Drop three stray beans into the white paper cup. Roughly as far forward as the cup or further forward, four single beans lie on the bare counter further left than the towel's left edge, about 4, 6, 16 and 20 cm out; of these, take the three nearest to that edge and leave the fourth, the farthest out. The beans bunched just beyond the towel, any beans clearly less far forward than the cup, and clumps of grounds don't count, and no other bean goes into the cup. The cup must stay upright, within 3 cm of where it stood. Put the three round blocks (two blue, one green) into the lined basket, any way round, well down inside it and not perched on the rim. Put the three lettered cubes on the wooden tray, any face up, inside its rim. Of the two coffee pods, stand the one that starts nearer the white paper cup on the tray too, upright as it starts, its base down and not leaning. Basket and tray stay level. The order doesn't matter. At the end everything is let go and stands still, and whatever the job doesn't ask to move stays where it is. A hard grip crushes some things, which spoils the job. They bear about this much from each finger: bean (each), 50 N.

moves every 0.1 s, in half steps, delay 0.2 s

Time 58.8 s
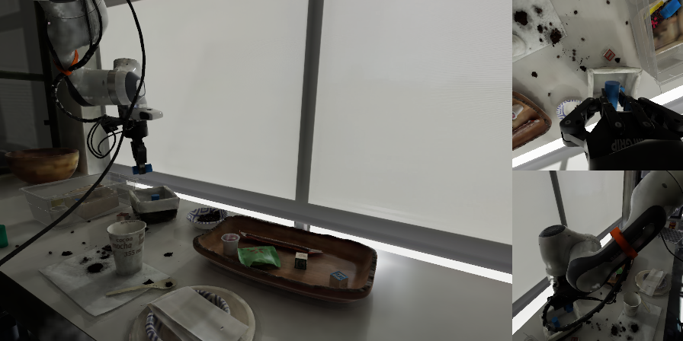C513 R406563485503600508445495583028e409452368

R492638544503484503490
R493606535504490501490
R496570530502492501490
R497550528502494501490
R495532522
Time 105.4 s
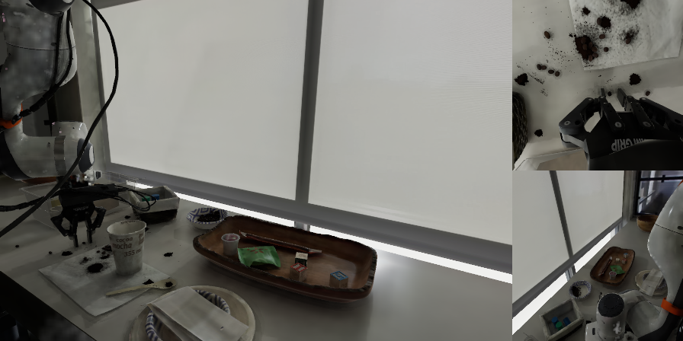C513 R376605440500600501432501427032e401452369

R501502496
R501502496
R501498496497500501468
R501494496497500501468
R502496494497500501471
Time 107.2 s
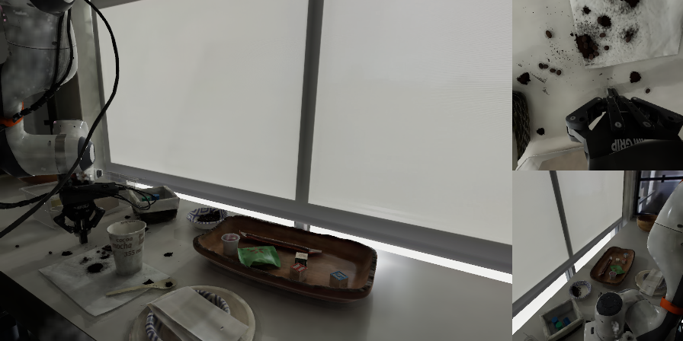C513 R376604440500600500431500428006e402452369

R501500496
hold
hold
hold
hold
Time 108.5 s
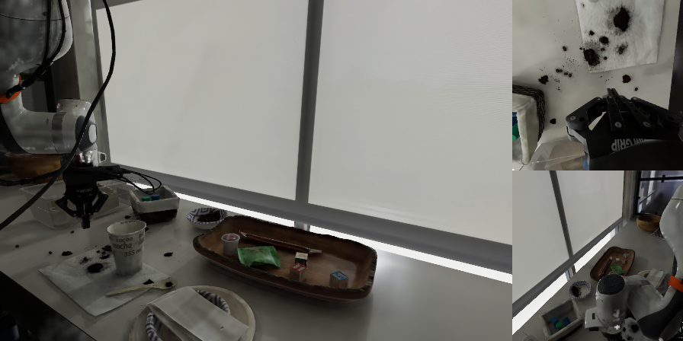C513 R382588437499600499431499427006e405442357

R631384400
R631388402
R633416402
R638442404
R604506427
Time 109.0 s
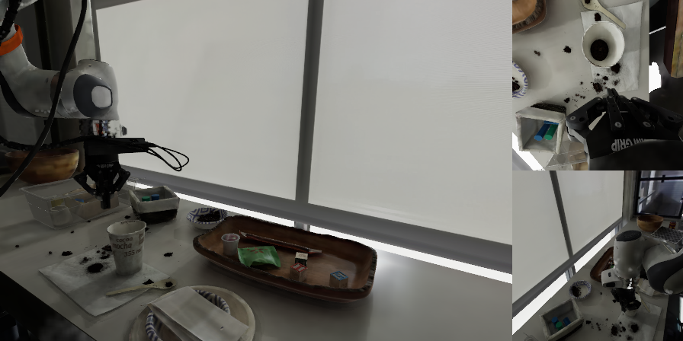C513 R407567421499600498431498427006e405429331

R569558451
R530578480
R511578506
R506554519
R508532526505498497495
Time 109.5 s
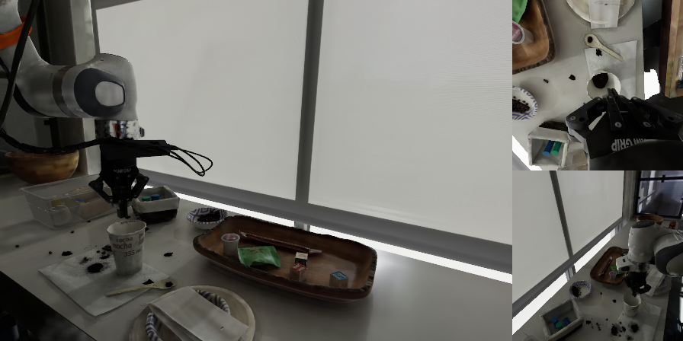C513 R423571407499600498431498428006e404427322

R512516527506498496495
R512506527506498496495
R512504527506500496495
R513504525506500496495
R512504523
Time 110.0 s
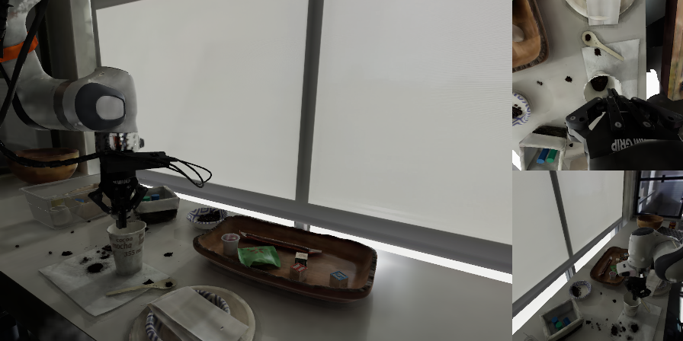C513 R422574407498600498431497427006e406428326

R507504517
R505504512
R499502508
hold
hold
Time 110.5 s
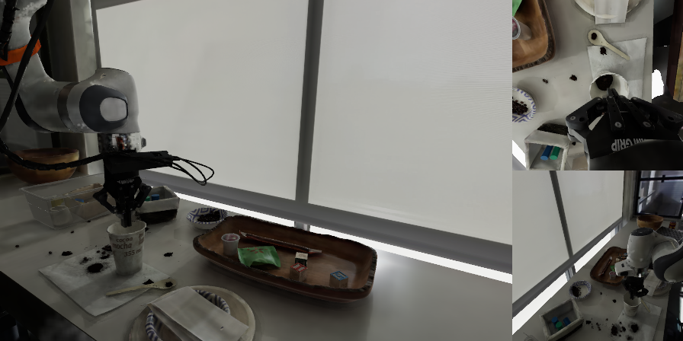C513 R424575409500600500432500427006e407428328

hold
hold
R499498497
R499498497
R499498497
R499498497
R499498497
R499498497
R499498497
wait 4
R499498497500500500527
R499498497500500500527
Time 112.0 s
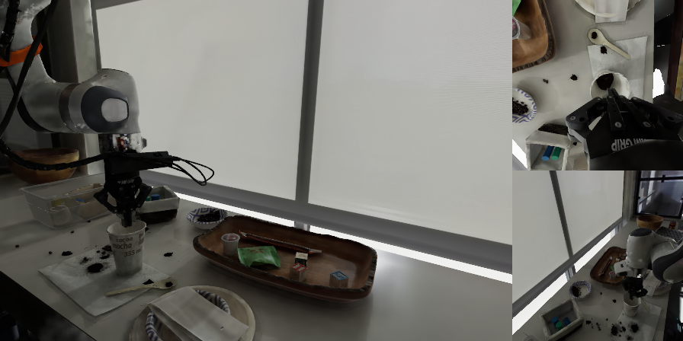C513 R424575410500600500431500427006e407428328

R499498497500500500524
R499498496500500500515
R499500496500500500507
R499500496
hold
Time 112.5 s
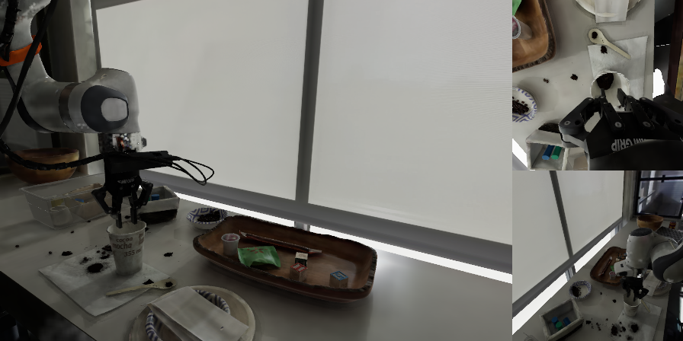C513 R424575410500600500431500427032e407428328

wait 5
R497478501
R496454501499498502500
R470424515499502502500
R445400533
R406434568503502505500
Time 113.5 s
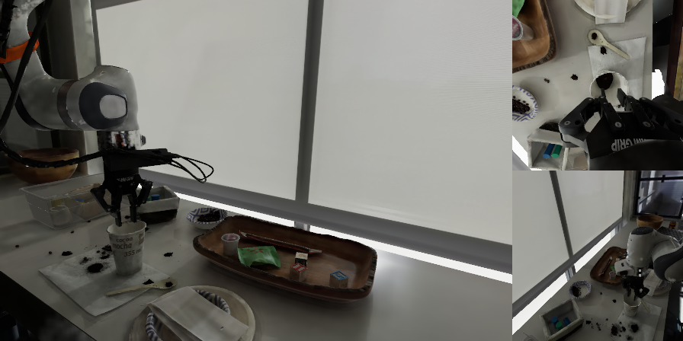C513 R423571410501600500431501427032e406428326

R374478596506502506500
R357532603504500508500
R354572606501500509500
R360596614501500509500
R364608620503500511500
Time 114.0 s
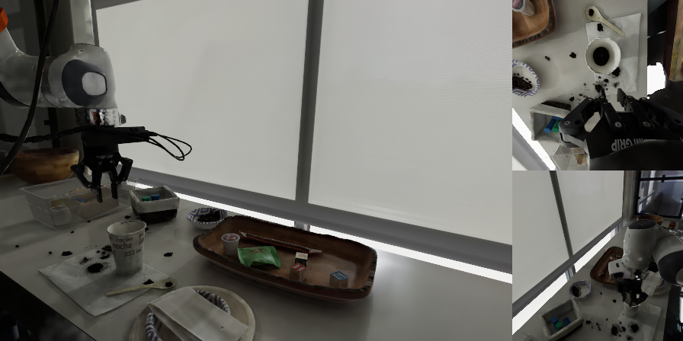C513 R406563420500600504432503427032e402428324

R366612622503502511500
R365612624503504511500
R363608624501504509500
R361608623501502509500
R374600615502502507500
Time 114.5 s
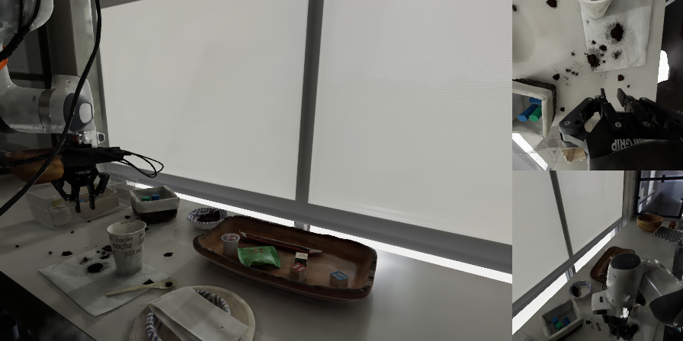C513 R381578437496600506432502427032e404436347

R390594605501502504500
R419578587
R441562571
R469544551
R486532536
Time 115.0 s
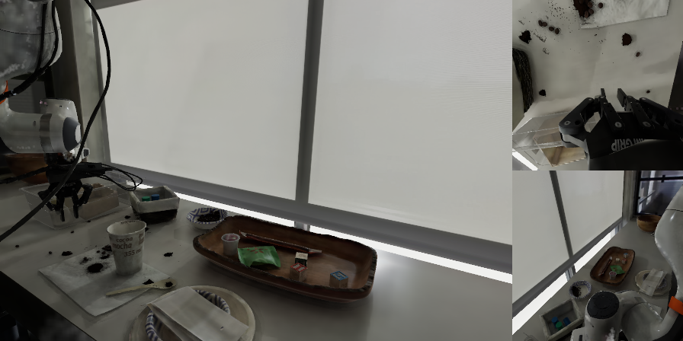C513 R358592453493599507432501426032e399449366

R496522524
R501518517
R500518513
R501518511
R499518508
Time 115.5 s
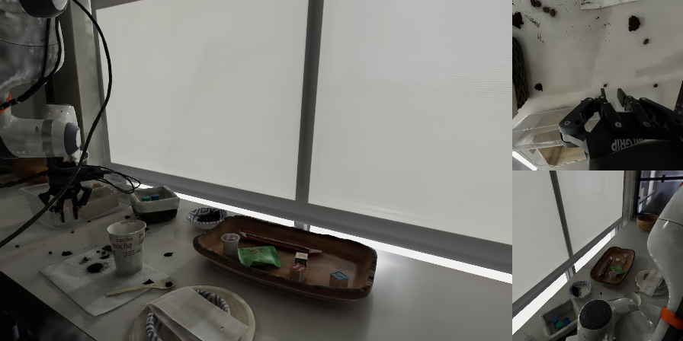C513 R357593456493599508432501427032e397453370

R500514506
R499508504
hold
hold
R501496498
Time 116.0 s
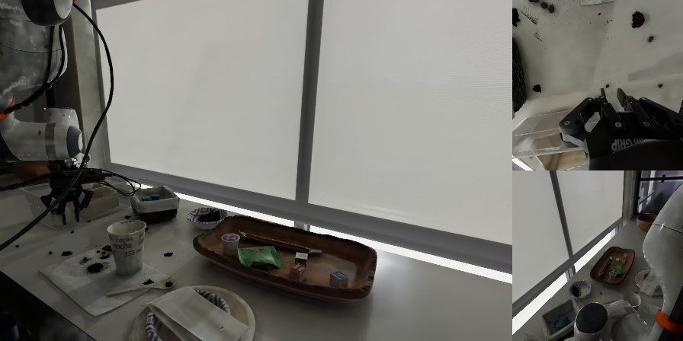C513 R357596457493600507431500427032e397455372

R501496496
R499496496
R499496496
R499496496
R501496496
R501496496
R501496496
R501496496
R501496496
R501496496
R501498496
R501500496
R502500494
R501500496
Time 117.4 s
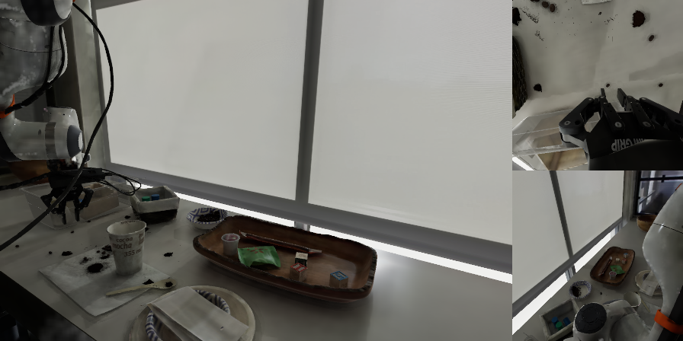C513 R357595458493600507431501427032e397455372

hold
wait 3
R499516502
R499530504
R496542505
R495550509
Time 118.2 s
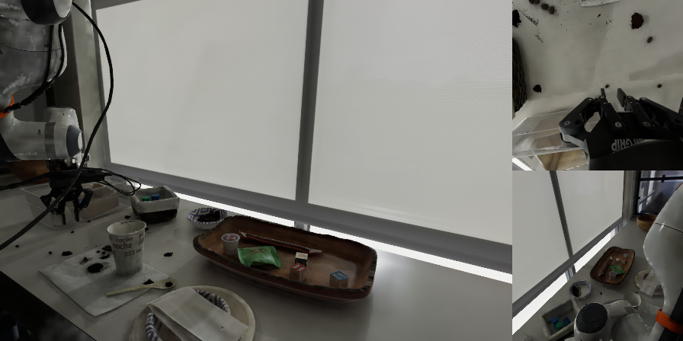C513 R357596457493600507432500427032e397455372

R494550513
R492546518
R490536524505500504500
R489530526507500504500
R491526529508500502500
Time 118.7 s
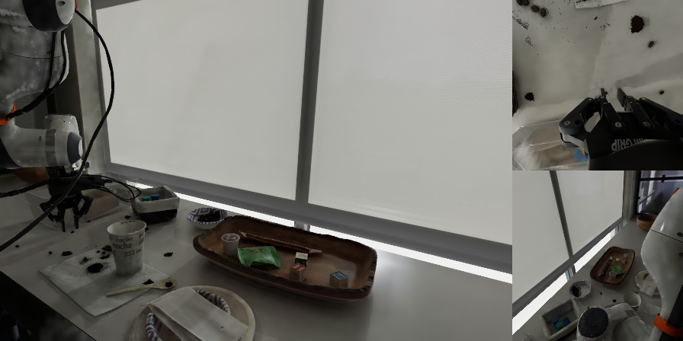C513 R357601454494600504431499427032e397457373

R493524529506500502500
R493524527
R491522527
R491522527
R491520527
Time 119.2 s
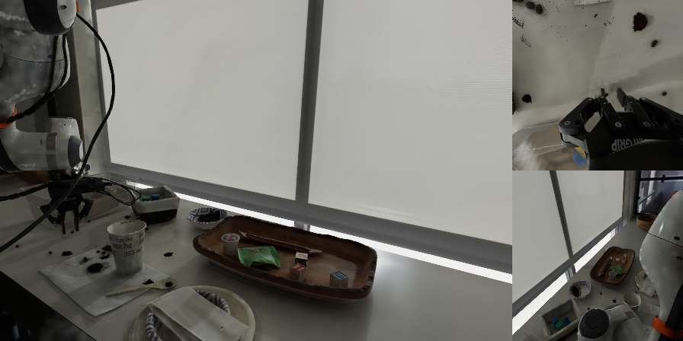C513 R357603454493600505431499427032e397458374

R491518527506500502500
R491518527506500502500
R491518527506500502500
R493518523
R493514515
R495508509
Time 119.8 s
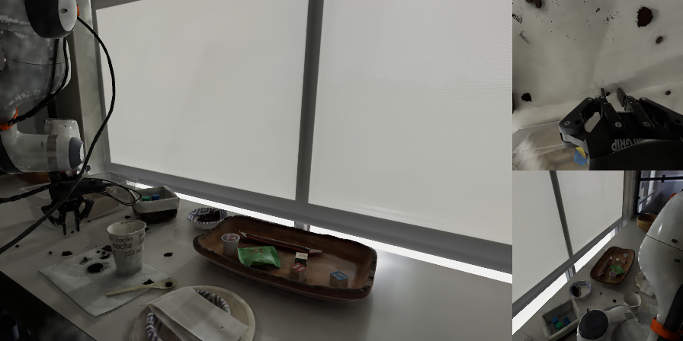C513 R357604456493600506431500427032e397460375

R499504504
R500504500
R501504498
R501504496
R501500496500500500468
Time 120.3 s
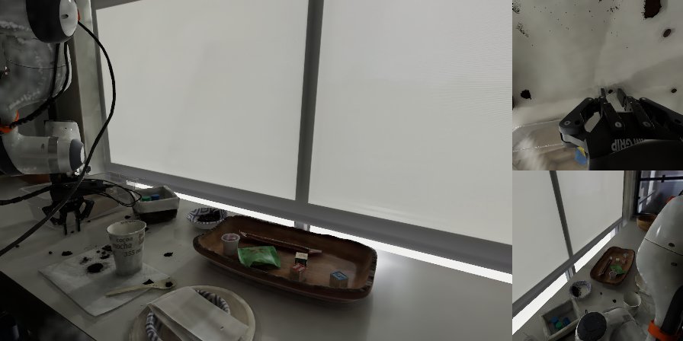C513 R356605458493599507431500427032e396461376

R501496496500500500468
R503498497500500500472
R506498496500500500481
R508498496500500500490
R506496494498500499493
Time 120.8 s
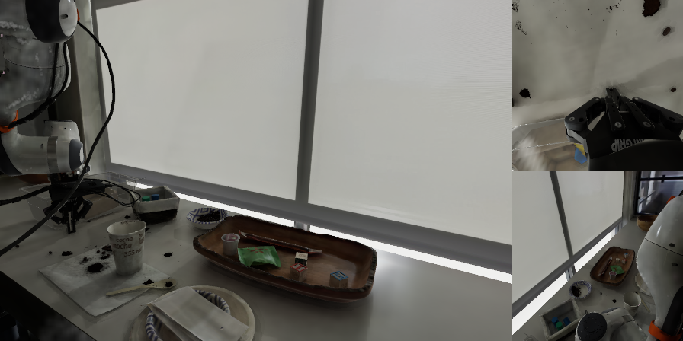C513 R355604458492599508431500427009e396461376

R506496494498500499493
R506496494498500499493
R506496494
R506496494
R506496494
R506496494
R506496494
R506496494
R506496494
R514474488
R521454482
R552422458
R577394432
R604378406496496499493
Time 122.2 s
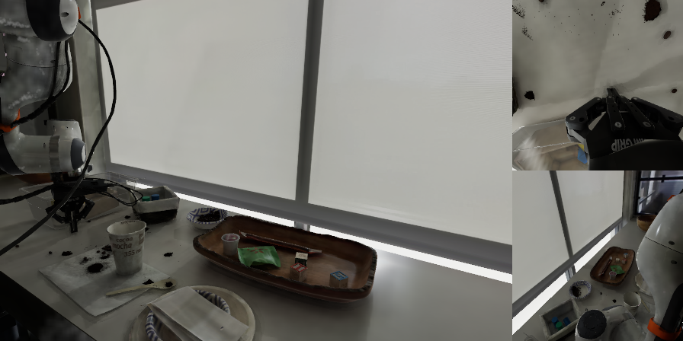C513 R359602458493599508430501428007e398457373

R624372385495496496493
R634374373493496496493
R634378367493494496493
R632382366495494496493
R631384368496494494493
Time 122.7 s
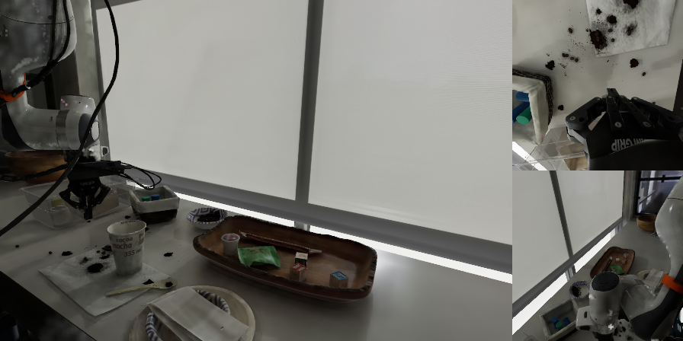C513 R382584444495600505429500429007e405442356

R631386370496494494493
R630386372497494495493
R631412374497494495493
R637436376499494496493
R601502403501494498493
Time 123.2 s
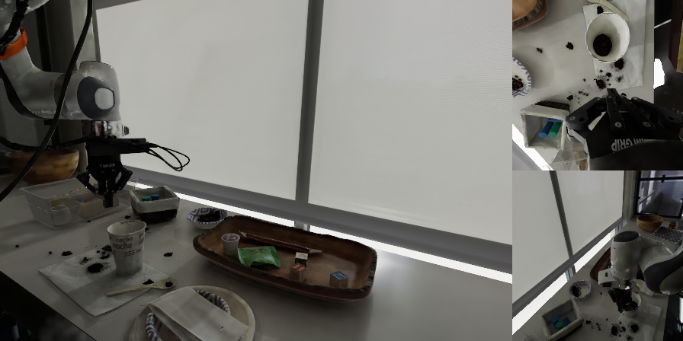C513 R410566423499600500430499429007e406429332

R567556429
R524576464504494501493
R505576491504494501493
R498550508504492501493
R499526516506494500493
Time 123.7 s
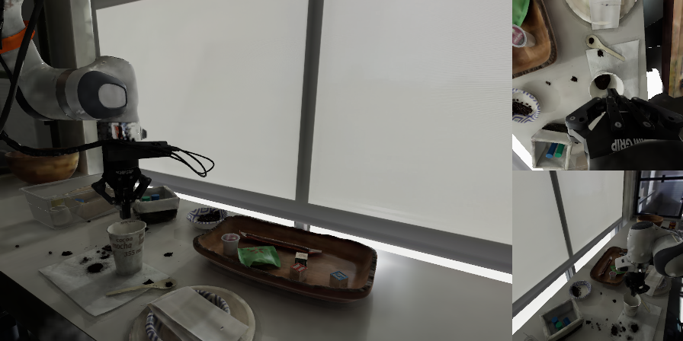C513 R424571408500600498429499429007e405427323

R501508521506496500493
R504498520507496498493
R504496520507496498493
R504496520507496498493
R503498516504496499493
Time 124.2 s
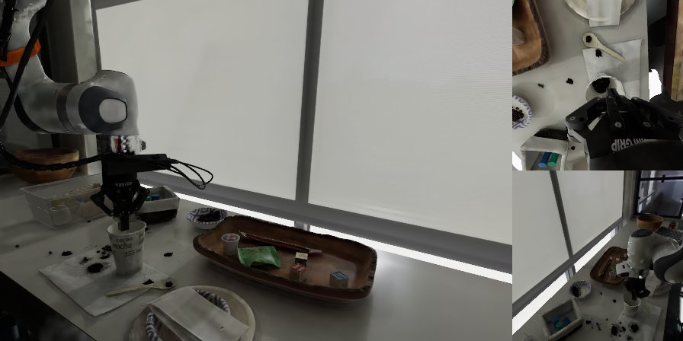C513 R423576407500600498430498429007e407428328

R503498511
R502500507
R500500506
R499502504
hold
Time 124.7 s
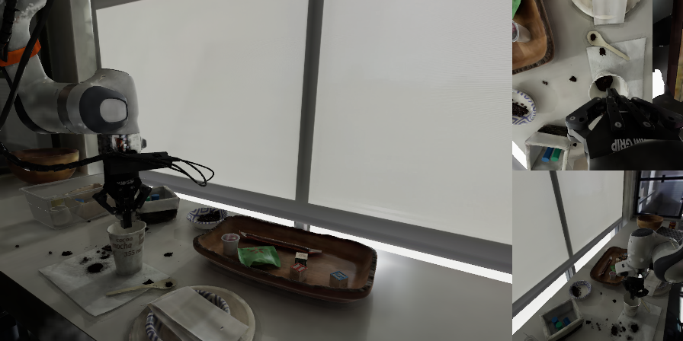C513 R424575409500600500431500428007e407428328

hold
hold
hold
hold
hold
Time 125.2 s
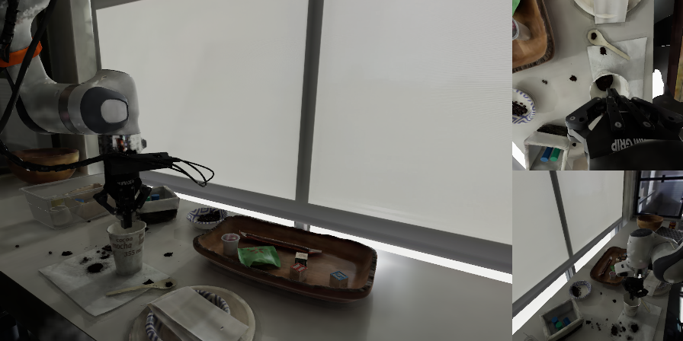C513 R424576409500600500431500427007e407428328

R500498500500500500525
R500498500500500500525
R500498500500500500523
R500498500500500500515
R501498498500500500506
R499498497
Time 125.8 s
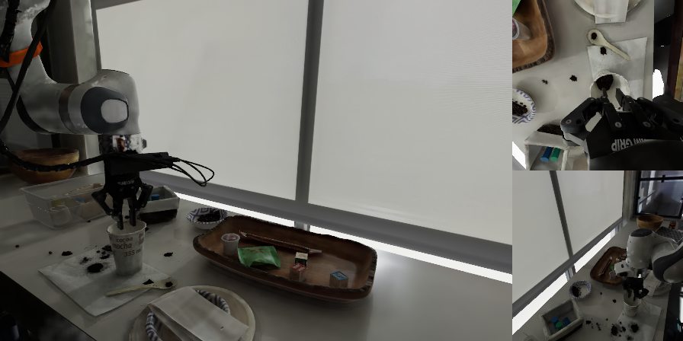C513 R424576410500600500431500427029e407428328

R499498497
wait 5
R499476497
R499454497
R492406506
R482364511
R465348522500500500540
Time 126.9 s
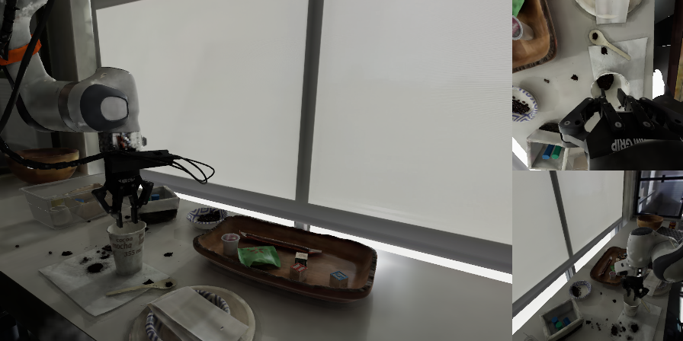C513 R424573410501600500432501427032e406428326

R452348531500500500540
R447384527499500502540
R453420522499502504540
R467460510497506503536
R478484503494508504527
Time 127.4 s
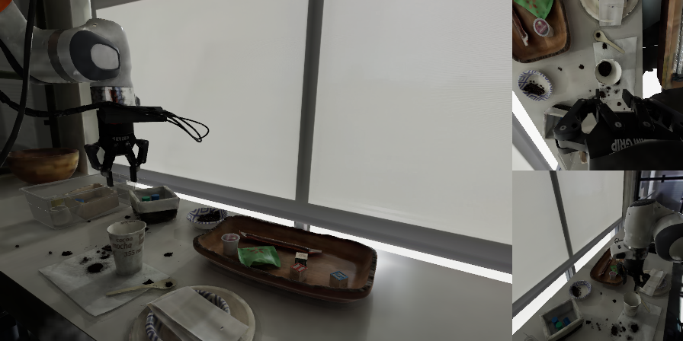C513 R420549416502600502433503425057e399426312

R484496499494508504518
R485498499496508505510
R485500499496508505500
R485500499497508503500
R487498500497506503500
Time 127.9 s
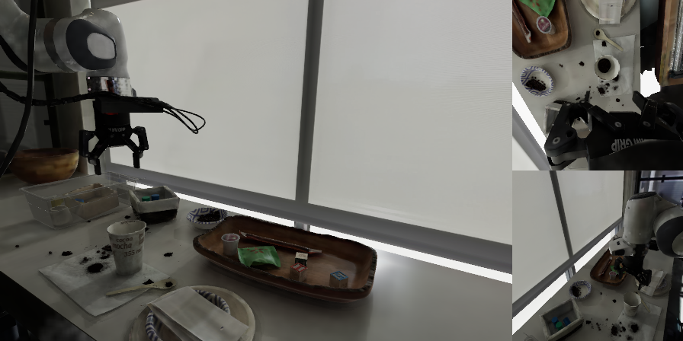C513 R418545416502600502433502425088e398426311

R491500501
R497500503
hold
hold
hold
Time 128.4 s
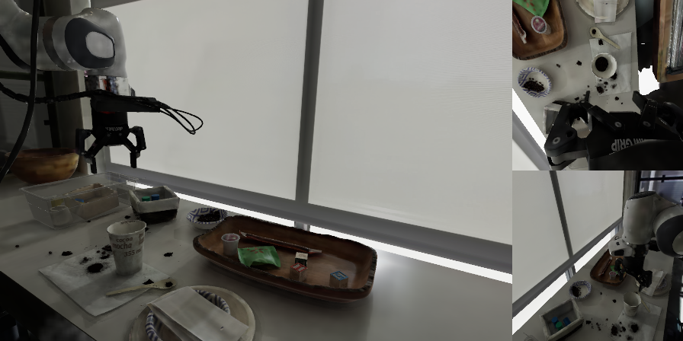C513 R416545416500600500431501427088e398426311

hold
hold
hold
hold
hold
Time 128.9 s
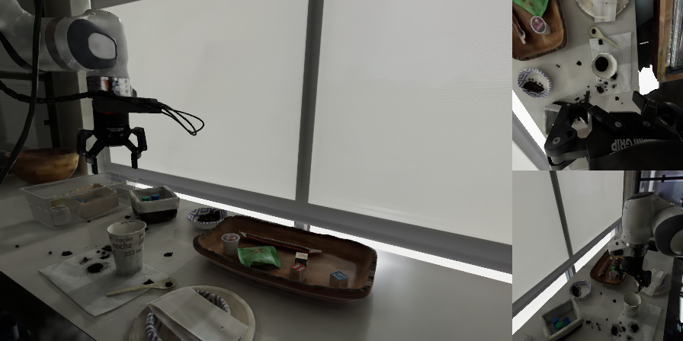C513 R417545417500600500431500428088e398426311

hold
hold
hold
hold
hold
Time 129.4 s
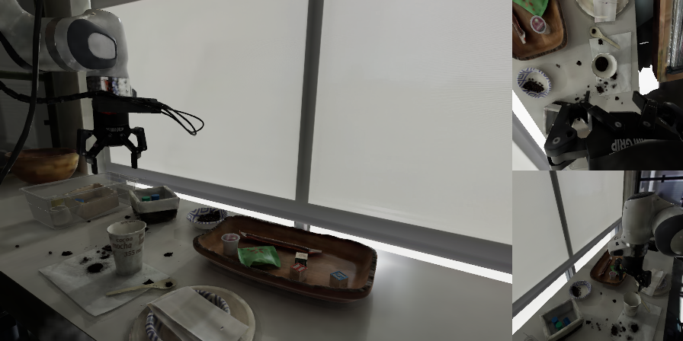C513 R417545417500600500431500428088e398426311

hold
hold
hold
hold
hold
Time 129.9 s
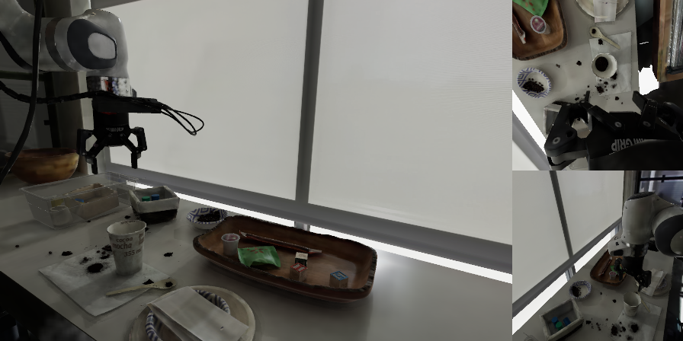C513 R417545417500600500431500428088e398426311

done
